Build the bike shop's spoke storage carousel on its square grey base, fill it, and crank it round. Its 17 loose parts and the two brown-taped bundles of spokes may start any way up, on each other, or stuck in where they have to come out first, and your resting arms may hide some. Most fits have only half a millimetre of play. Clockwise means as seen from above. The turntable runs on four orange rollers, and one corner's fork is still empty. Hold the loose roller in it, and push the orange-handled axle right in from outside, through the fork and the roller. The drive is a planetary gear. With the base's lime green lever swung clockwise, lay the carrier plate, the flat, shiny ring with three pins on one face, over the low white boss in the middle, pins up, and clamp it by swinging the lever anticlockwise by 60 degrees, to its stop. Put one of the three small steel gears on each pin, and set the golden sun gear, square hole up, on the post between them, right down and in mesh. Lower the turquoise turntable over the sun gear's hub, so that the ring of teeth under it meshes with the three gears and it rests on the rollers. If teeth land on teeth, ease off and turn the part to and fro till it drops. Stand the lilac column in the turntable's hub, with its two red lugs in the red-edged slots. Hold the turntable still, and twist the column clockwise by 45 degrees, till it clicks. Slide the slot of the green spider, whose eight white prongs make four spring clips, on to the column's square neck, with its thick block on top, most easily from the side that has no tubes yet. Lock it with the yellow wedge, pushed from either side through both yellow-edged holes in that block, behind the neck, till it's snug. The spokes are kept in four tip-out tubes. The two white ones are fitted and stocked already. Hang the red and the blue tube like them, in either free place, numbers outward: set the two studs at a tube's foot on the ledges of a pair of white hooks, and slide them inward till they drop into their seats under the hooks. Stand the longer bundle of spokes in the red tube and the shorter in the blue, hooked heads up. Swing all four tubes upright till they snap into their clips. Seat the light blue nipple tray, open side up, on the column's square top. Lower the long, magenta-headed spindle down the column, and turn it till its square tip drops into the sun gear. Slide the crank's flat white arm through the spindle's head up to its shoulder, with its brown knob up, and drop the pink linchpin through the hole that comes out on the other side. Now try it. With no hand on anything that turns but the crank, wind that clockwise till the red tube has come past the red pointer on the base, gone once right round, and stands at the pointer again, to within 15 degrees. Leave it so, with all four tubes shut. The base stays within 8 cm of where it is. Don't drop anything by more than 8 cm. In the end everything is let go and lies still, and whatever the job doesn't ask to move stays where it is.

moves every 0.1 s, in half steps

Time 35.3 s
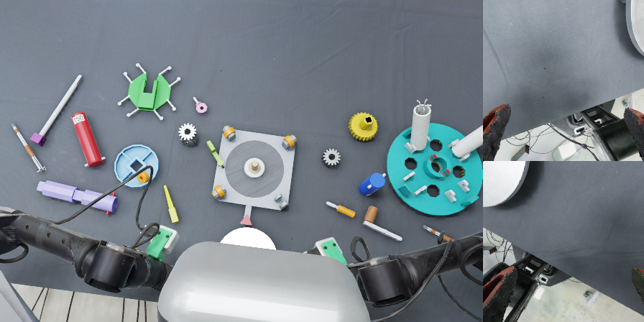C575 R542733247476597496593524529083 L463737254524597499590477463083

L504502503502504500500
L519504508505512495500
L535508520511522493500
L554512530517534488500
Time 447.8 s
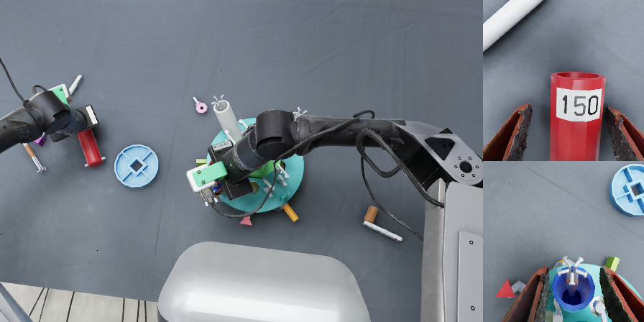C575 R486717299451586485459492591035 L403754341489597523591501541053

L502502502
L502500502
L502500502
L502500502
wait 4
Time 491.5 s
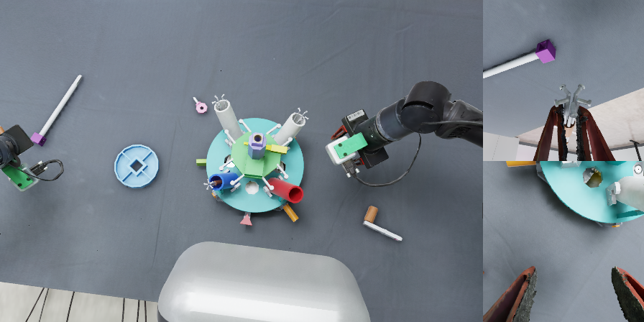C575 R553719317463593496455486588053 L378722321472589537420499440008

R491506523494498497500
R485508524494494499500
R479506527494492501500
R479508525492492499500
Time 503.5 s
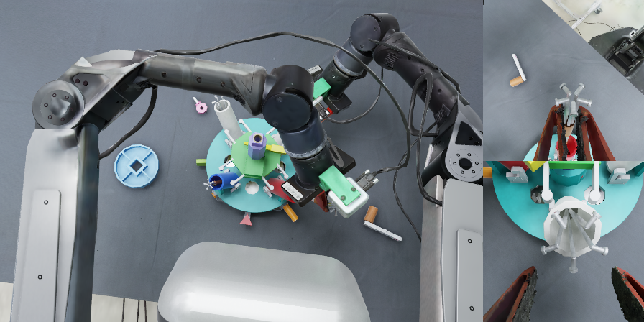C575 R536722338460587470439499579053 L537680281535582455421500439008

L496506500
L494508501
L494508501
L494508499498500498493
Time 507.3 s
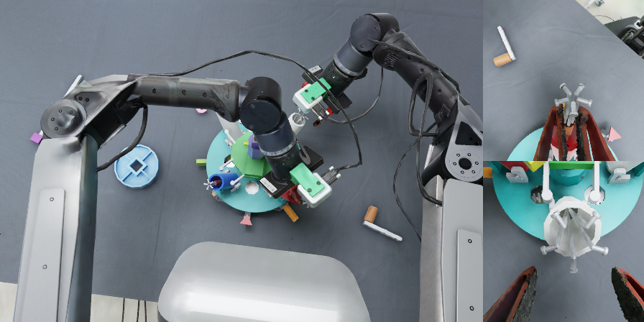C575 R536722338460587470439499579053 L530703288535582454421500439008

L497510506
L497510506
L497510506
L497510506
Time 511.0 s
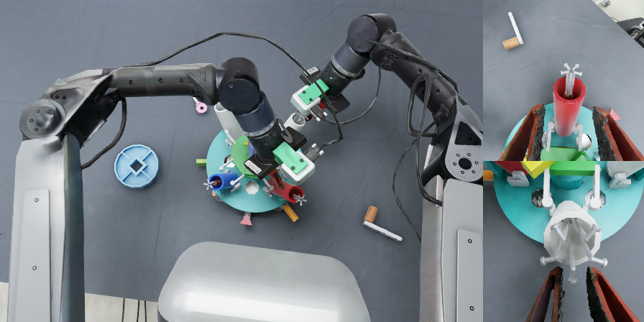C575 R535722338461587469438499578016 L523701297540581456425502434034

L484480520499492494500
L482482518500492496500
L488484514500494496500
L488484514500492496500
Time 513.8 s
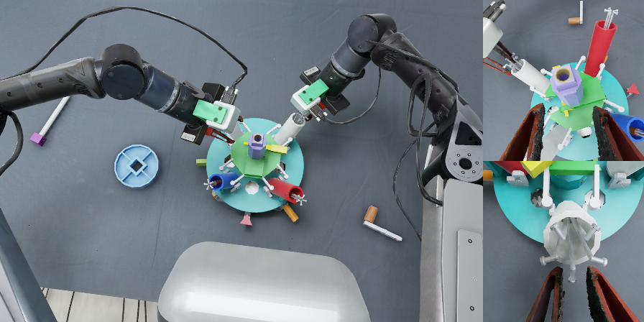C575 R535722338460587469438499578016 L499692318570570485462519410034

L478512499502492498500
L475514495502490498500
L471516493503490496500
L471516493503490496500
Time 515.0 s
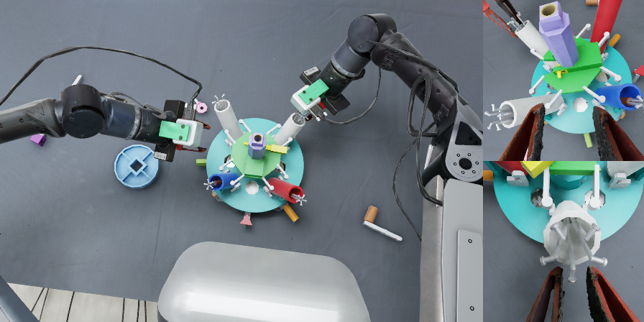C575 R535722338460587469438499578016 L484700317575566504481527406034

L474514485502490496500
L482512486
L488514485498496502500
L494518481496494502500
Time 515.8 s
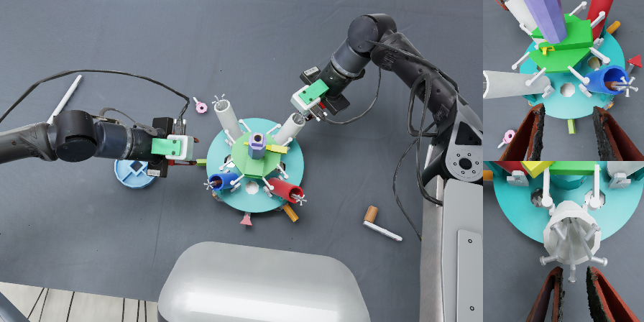C575 R535722338460587469438499578016 L478707312572569509490523403034

L501526476493496507500
L501526476493494507500
L503524475493496507500
L505526471493498507500
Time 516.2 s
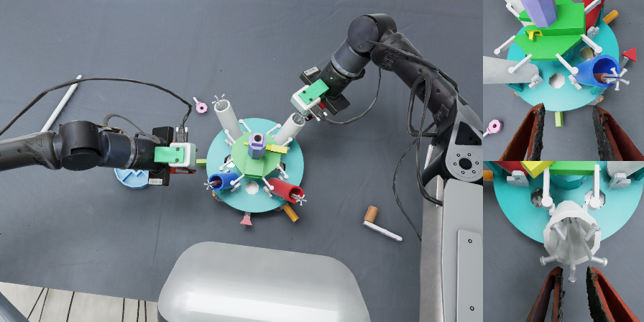C575 R535722338460587469438499578016 L477712309568573510494518402034

L505520477495498505500
L507520477497496504500
L505522475495492507500
L507526471495492507500
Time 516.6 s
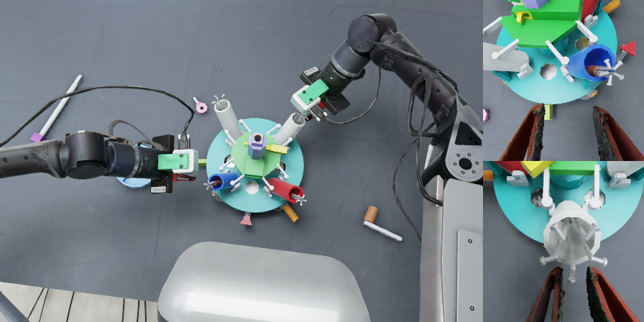C575 R535722338460587469438499578016 L477716306564576511499515401034

L509526471495492505500
L507526473495490505500
L507518477495494505500
L509516477497492504500
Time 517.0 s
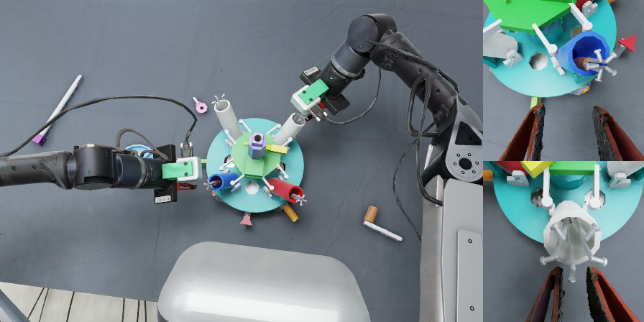C575 R535722338460587469438499578016 L476721303560579513507512401034

L509518479496486502500
L511520472496486502500
L509518475496488502500
L513512476498484498500
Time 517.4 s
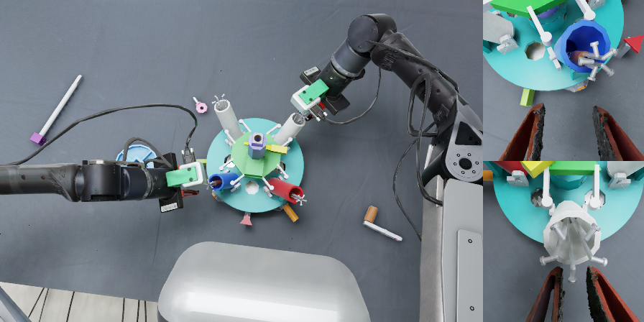C575 R535722338460587469438499578016 L477725301555581519518510402034

L513510478498478496500
L513510476498480496500
L515504476499480494500
L517500478501478490500
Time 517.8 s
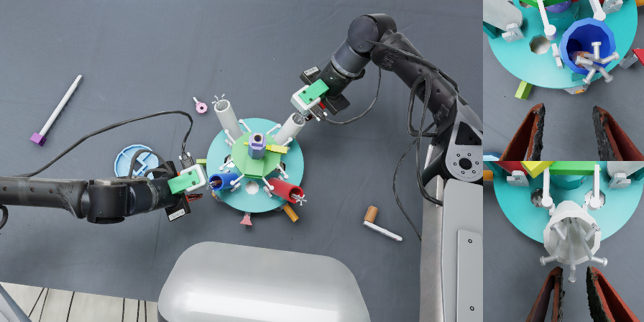C575 R535722338460587469438499578016 L478726299553579530539509408034

L518498480499484490500
L514496482499488492500
L512492486499488492500
L514492486499488490500
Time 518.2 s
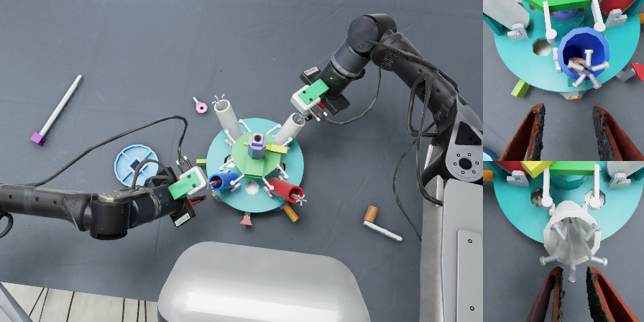C575 R535722338460587469438499578016 L479725297553576536550506414034

L514494486501488490500
L512496486499494494500
L512496486499496494500
L513492492499492492500
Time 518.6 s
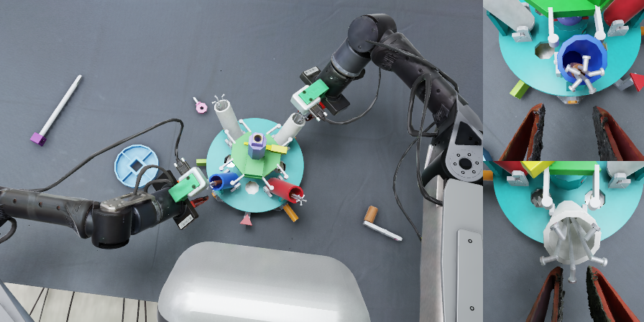C575 R535722338460587469438499578016 L480725297553574540556505417034

L515492490499492490500
L515492490499492490500
L513496488499496494500
L513500490500500496500
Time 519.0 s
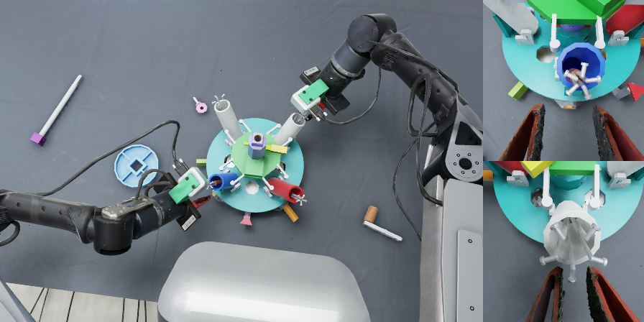C575 R535722338460587469438499578016 L481724297554572544561502421034

L513500494
L514502496500500496500
L514502496
L510504497
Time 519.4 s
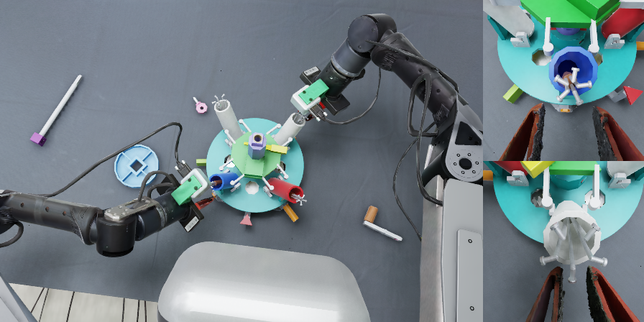C575 R535722338460587469438499578016 L483724296555571544561501421034

L506502497
L504500498
L506500497
L506498497
L506500497
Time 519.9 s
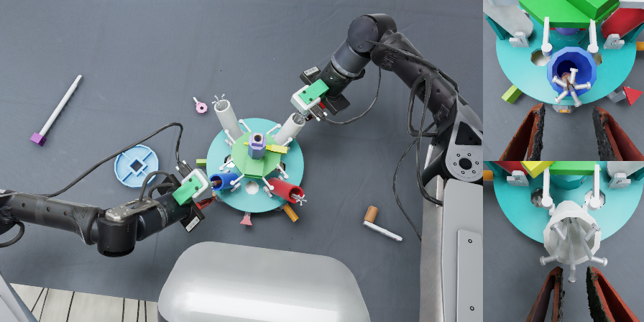C575 R535722338460587469438499578016 L483725296555571544561501421034

L504500500
L502500500
hold
hold
R500502498 L500502500500498500481
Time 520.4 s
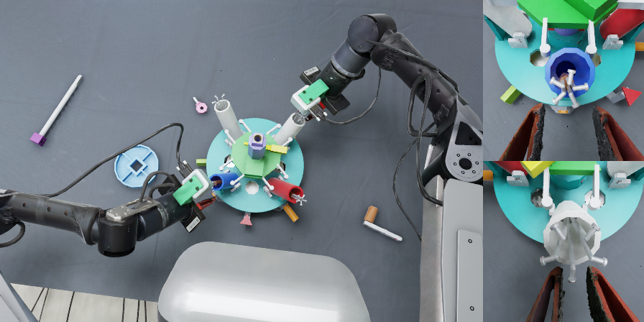C575 R535722338460587469438499578016 L483725296555571544561501421034

R501502494 L502504500500498500481
R495502489 L509504507500500500489
R488502487 L516502512
R489502489 L516500512
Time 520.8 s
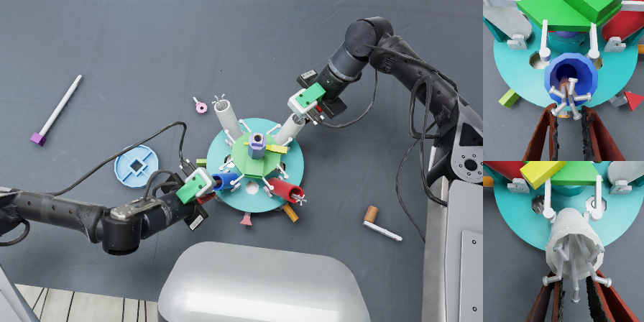C575 R534722336460586469438500579016 L484726297555571544562501421016

R489496489 L515492510
R488490487 L514486512
R489488489 L512486513
R491488493 L511488511
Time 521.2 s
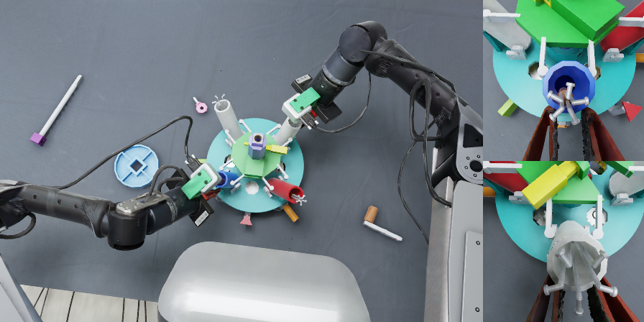C575 R531721333460586469438500579016 L487724299555571544562500421016

R493490495 L509492507
R493488495 L509492507
R491488493 L509490507
R491488493 L509490507
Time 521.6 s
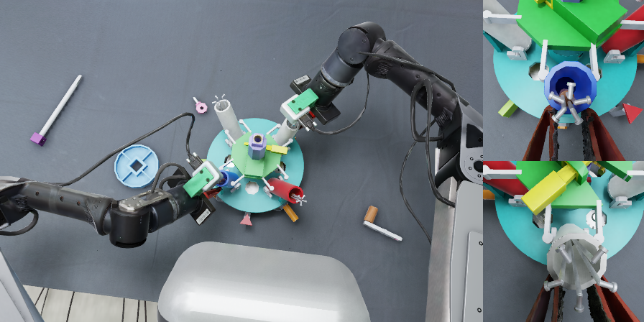C575 R530721332460587469439500579016 L488724300555572543562500422016

R489488493 L511490509
R491490495 L511492507
R493490495 L509492507
R493490495 L509492507
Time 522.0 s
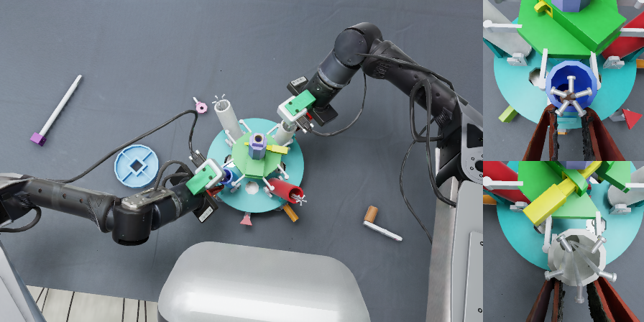C575 R528720331461587469438500579016 L489723301555571544562501421016

R496492497 L507494505
R496492497 L506494503
R494492497 L506494503
R493492495 L507494505
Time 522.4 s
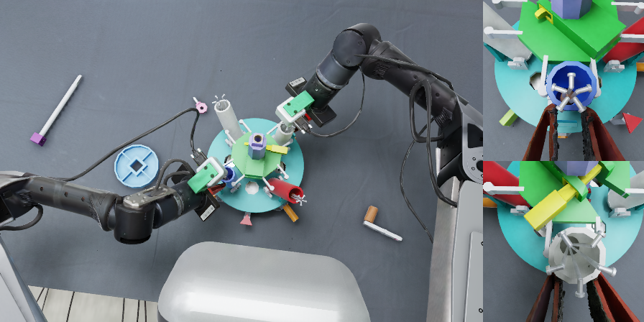C575 R528719330461587469438500579016 L490722301555571544562501421016

R493492495 L507494507
R493492495 L507494507
R494492497 L509494505
R496492498 L506494503
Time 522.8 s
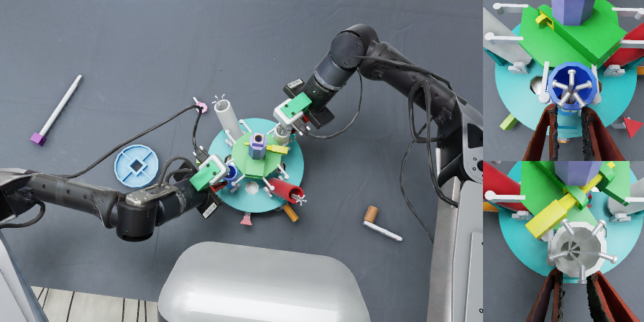C575 R527719329461586469438500578016 L491722302555571544562501421016

R498494500 L504496502
R498494502
R500496502
R500496502
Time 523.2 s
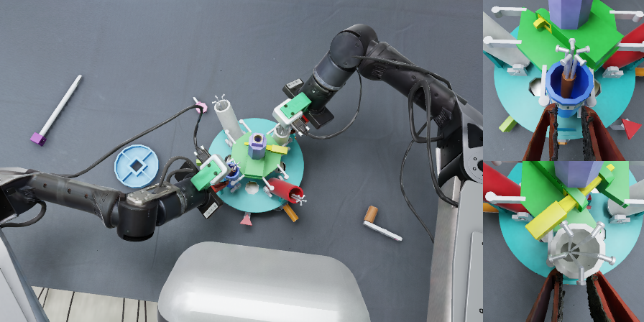C575 R526718329461586469438500578016 L492721302555571544562501421016

R500496502
hold
hold
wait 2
R511496505 L494496497
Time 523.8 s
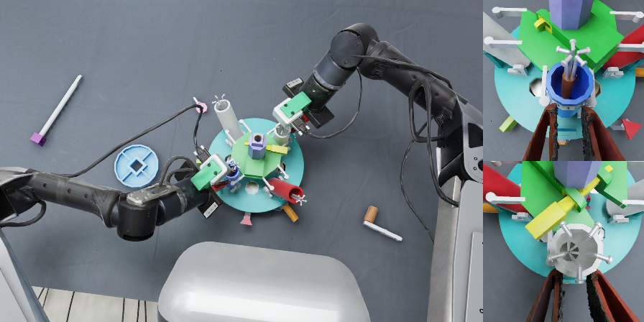C575 R526718329460586469438500578016 L492721302555571544562501421016

R519492510 L489494491
R528488515502500498500 L484492488
R524490511 L484492488
R523490505506498499500 L479496494498498500500
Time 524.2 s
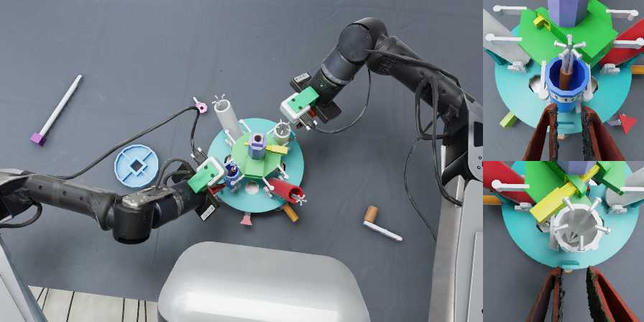C575 R530716331461587470438499578016 L490720301556571544561500421016

R529492503508496499500 L474498499496496500500
R534490502508496497500 L470500502
R537490504510498497500 L470500502496498500500
R535490504510498497500 L470500502496496500500
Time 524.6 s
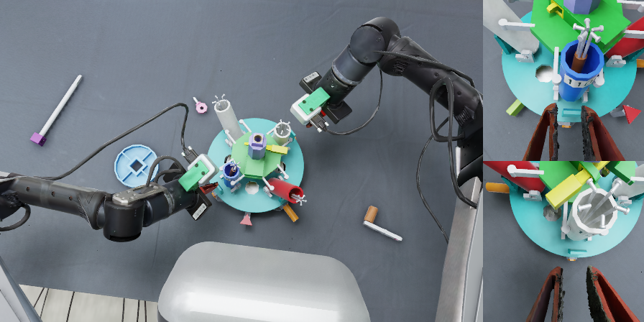C575 R534714331462588473436496577016 L486721301555572543563498422016

R537492504510498497500 L468498504496496500500
R533492504508498499500 L474500503
R530492500508496499500 L470500506496496500500
R532490498510496497500 L468500506496494500500
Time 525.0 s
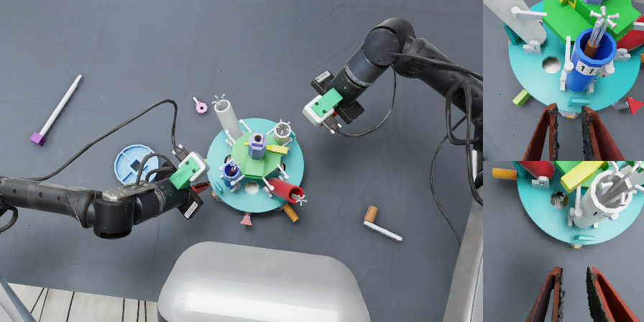C575 R540713331463590477434492575016 L481720301554573541565495424016

R534490498510496497500 L463500511496492500500
R534490498510496497500 L463500513496492500500
R536490498510496499500 L463500513496494498500
R534490498512496499500 L463500511496494498500
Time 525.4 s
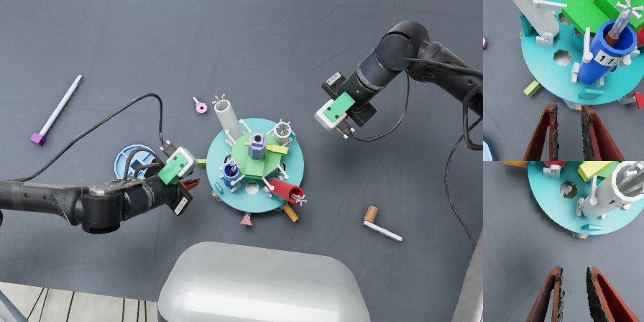C575 R546711330465592481432489572016 L476720303553574540567492426016

R536490500512498497500 L461502511494492501500
R536490498510496497500 L463502511494492501500
R524494499506498497500 L475500509
R522492497508498497500 L475498509498494500500
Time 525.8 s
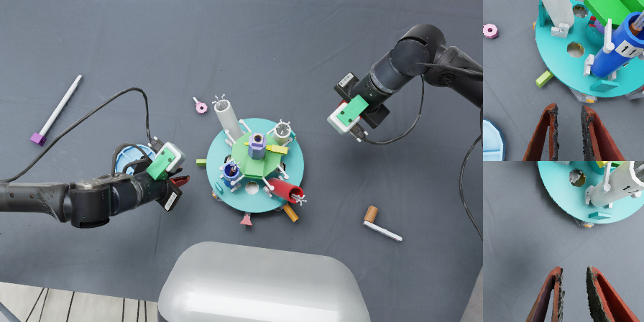C575 R551709330466593486430486570016 L471721304552576540570489429016

R524490495510496499500 L471496508498494498500
R531488492510496499500 L465494510498492496500
R535488494510498497500 L459496511496490497500
R535488494512496497500 L461496511496492498500
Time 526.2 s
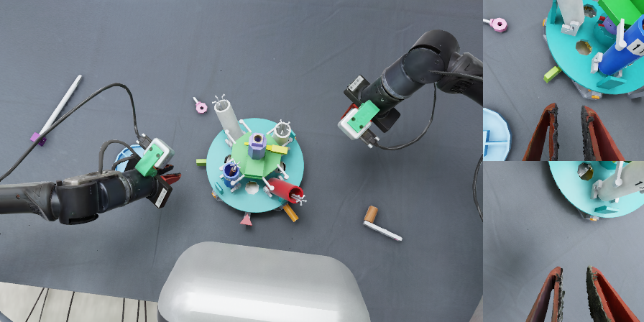C575 R556707328468594490428482568016 L466720305552575540572485433016

R532488494512496497500 L461496513498492498500
R533488492512496497500 L463494513498490496500
R528490495510496497500 L467496510496492498500
R527490493510496499500 L471496510496492498500
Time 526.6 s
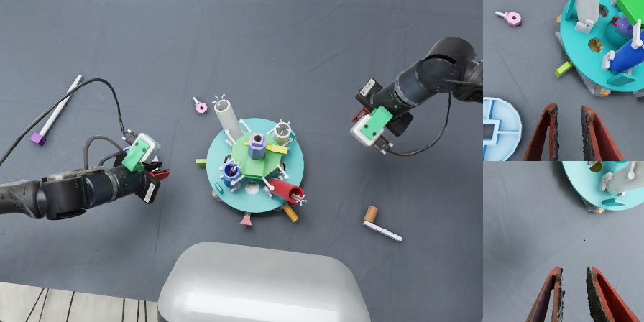C575 R561705327469595496426479564016 L461719307552576540575482437016

R527490491510496499500 L475496511498492498500
R531488488510496497500 L475498511498492498500
R531488488512496497500 L475498511498492498500
R529486488512496497500 L475498511498492498500
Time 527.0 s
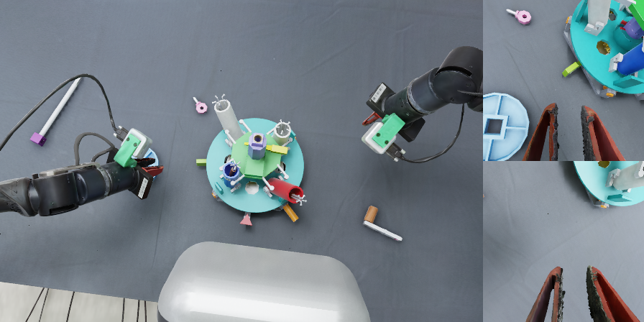C575 R564703325470595500424476561016 L458719308552576540577479440016

R531486486512496497500 L475496511498492498500
R531488488512496497500 L477498511496492498500
R521492493508496499500 L483498508
R521492491508496497500 L487500510498496498500
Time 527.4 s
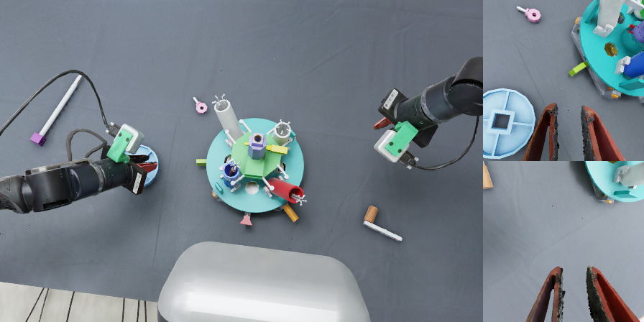C575 R569701322471596505422473557016 L455718310551576541580477444016

R520490485512496497500 L487500510498494498500
R524486481512496497500 L484502514496492500500
R528486482512496497500 L486502514496492500500
R526486485512496497500 L486502514496492500500
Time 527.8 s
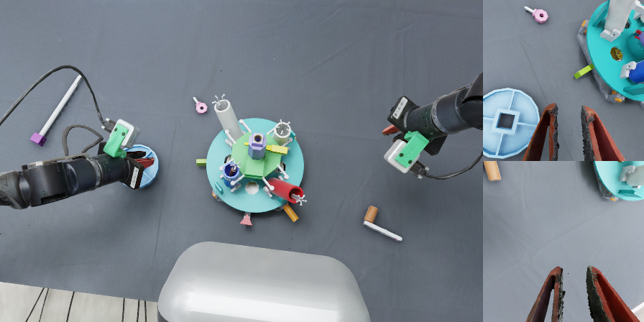C575 R573699318473596511420471552016 L453719312550577541582475448016

R524486483514496496500 L487504512496494500500
R522488485512496497500 L487502512496494500500
R520492485510496497500 L490506519494492501500
R516494486510494497500 L495510525492490501500
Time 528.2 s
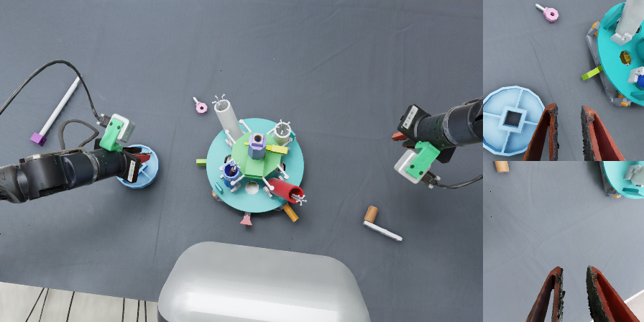C575 R576697315474595517418469548016 L450720315547578540584473454016

R514496484510492497500 L497512529490488501500
R514496484509494495500 L499512528490490501500
R514496486509494495500 L497512529490490501500
R508500487509492495500 L501512526490488501500
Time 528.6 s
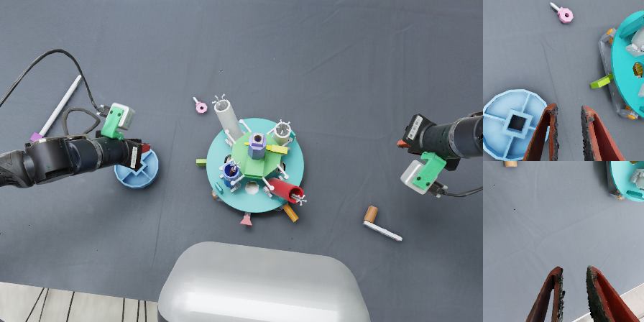C575 R578696312476595521415469542016 L450722321544581538588470463016

R505506489509492495500 L503512528490488501500
R503510490507492493500 L505512528488490501500
R501512490505492493500 L505512528488488501500
R501512490505492493500 L505510526490490503500
